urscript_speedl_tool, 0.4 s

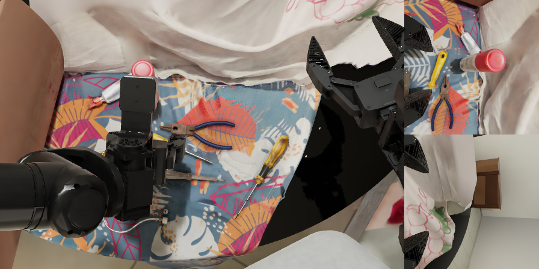R 206 875 391, -32 24 92, 94 0 33, 92. L -86 1011 251, 3 89 46, 100 1 -8, 63. Camera 1088, 0 97 25, 100 0 0

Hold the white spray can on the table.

speedl(in_tool([0.000, 0.000, 0.000, 0.00, 0.00, 0.00]), a=5) # right
rq_move(0) # right
speedl(in_tool([0.076, -0.025, 0.016, -0.01, 0.34, 0.01]), a=5) # left
rq_move(79) # left
